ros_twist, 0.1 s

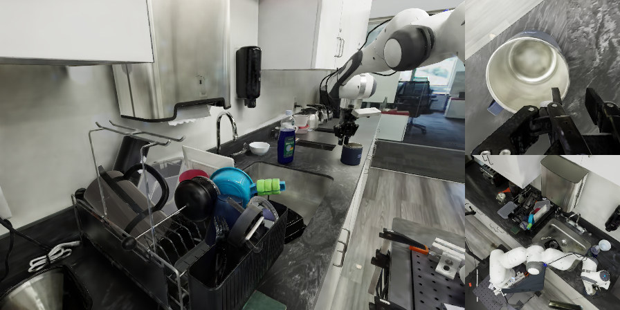R 422 -617 113, 3 -2 -100, 56 83 0, 32. Camera 256 568 437, 54 -77 -34, -82 -57 -1

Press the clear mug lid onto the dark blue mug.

twist: {linear: {x: 0.067, y: 0.268, z: -0.062}, angular: {x: 0.03, y: 0.02, z: 0.16}}
gripper: {position: 0.032}
